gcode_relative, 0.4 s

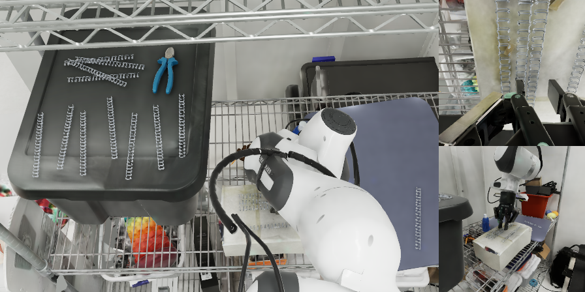R 637 -62 130, -2 29 -96, -100 -6 1, 32. Camera 149 -4 1150, 54 7 -84, 4 -100 -6

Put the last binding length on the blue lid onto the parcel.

G91 G1 X3.3 Y-71.1 Z31.0 A0.1 B-0.1 C-11.7 S32.1
